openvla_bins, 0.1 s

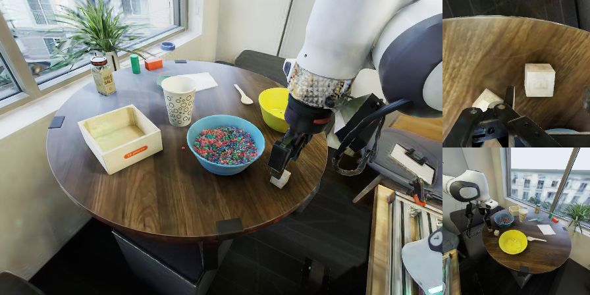R 133 38 476, -10 73 68, -66 47 -59, 66. Camera 396, 9 -73 -68

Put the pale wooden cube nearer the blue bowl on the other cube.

129 130 130 128 128 128 200
